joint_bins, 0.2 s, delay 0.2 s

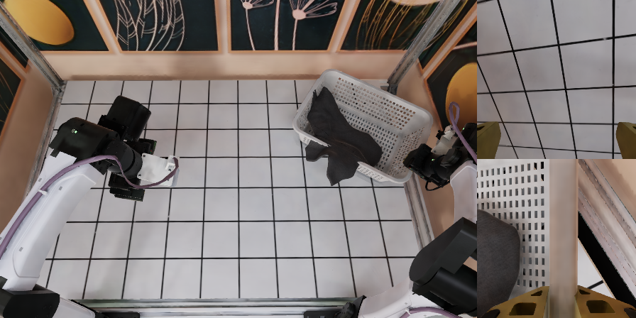R joints -33 108 83 -41 -14 4, 394 -519 101, 46 -2 -89, -51 -82 -25, 12. L joints -22 100 102 -81 -2 77, 328 175 208, 19 -4 -98, -97 17 -20, 78. Camera 56 -39 865, 42 -1 -91, -1 -100 0

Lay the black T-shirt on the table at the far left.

137 118 117 129 129 130 0 128 128 128 128 128 128 211
